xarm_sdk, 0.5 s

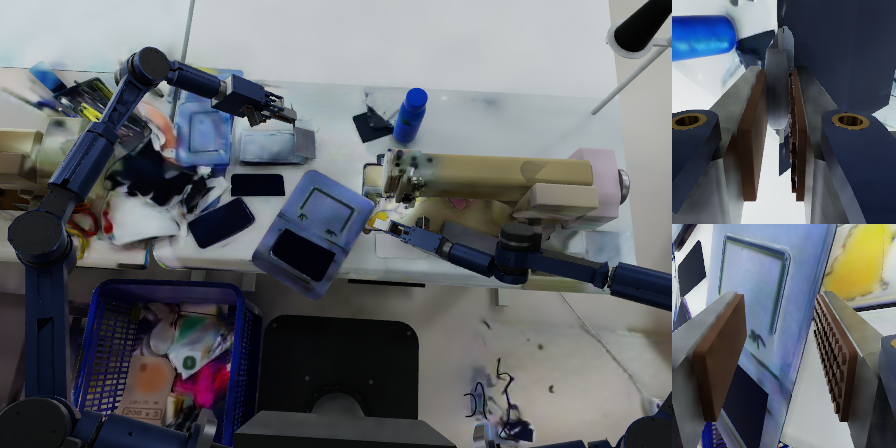R 442 -83 70, 40 70 -59, -8 -62 -78, 30. L 666 155 175, 11 -68 -72, -11 71 -69, 8. Camera 144 20 1174, 26 1 -97, 5 -100 0
right.set_servo_cartesian([441.9, -82.6, 69.6, -127.0, -11.0, -21.6])
right.set_gripper_position(337)
left.set_servo_cartesian([666.0, 155.4, 174.6, -136.2, -0.1, -171.0])
left.set_gripper_position(96)

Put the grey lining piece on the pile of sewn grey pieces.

right.set_servo_cartesian([441.8, -82.5, 69.8, -127.0, -11.0, -21.7])
right.set_gripper_position(358)
left.set_servo_cartesian([663.3, 173.4, 158.4, -137.2, 0.1, -170.7])
left.set_gripper_position(33)
